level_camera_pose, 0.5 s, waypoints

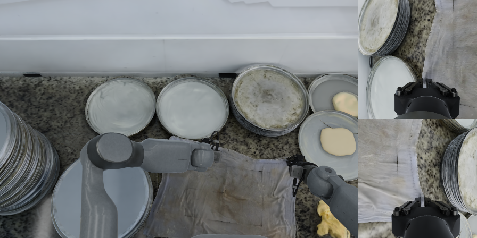R 470 1201 425, -2 85 53, 12 -52 84, 10. L 130 1184 485, 24 84 49, -10 53 -84, 10. Camera 1268, 0 89 46, 100 0 0
R617800356498585553512448584010 L533796371524584549490553416010

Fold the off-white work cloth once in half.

R617802356498585553511448584004 L532797371524583550490553416004
